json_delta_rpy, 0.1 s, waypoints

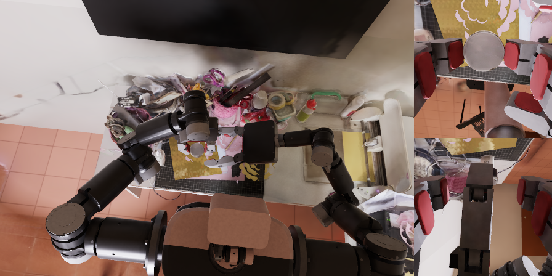R 357 72 181, -4 86 -50, -100 -4 0, 106. L 355 119 146, -4 0 -100, 5 -100 0, 50. Camera 6 58 1296, 33 2 -94, 11 -99 1

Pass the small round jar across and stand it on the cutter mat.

{"right": {"position": {"x": -1.0, "y": 11.0, "z": -7.4}, "rotation": {"roll": 0.1, "pitch": 0.1, "yaw": 0.2}}, "left": {"position": {"x": 0.4, "y": -0.7, "z": 0.2}, "rotation": {"roll": 0.1, "pitch": 0.6, "yaw": -0.3}, "grip": 0.46}}
